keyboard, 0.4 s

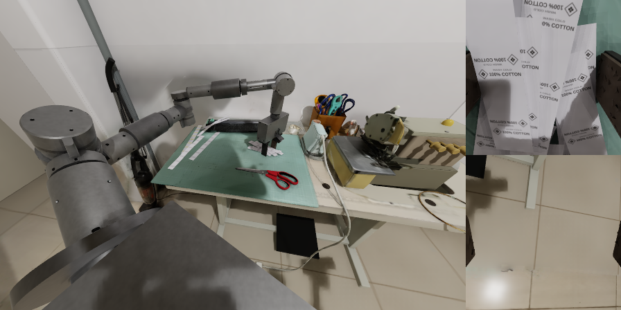R 610 522 32, 32 82 47, 94 -32 -8, 78. L 161 419 564, -1 100 0, -73 -1 -69, 62. Base. Head 35 39. Camera 436, -1 62 78, 100 1 0

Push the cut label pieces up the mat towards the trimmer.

L> d19 w15 e5 x2
